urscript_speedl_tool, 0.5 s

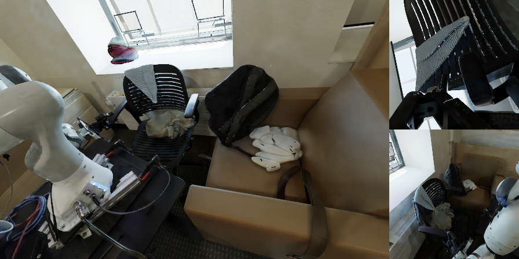R -666 593 807, 76 -2 65, -25 92 31, 74. Camera 533, -14 71 69, 98 19 0

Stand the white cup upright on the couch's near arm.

speedl(in_tool([-0.041, -0.126, -0.117, -0.01, 0.01, 0.01]), a=5)
rq_move(40)
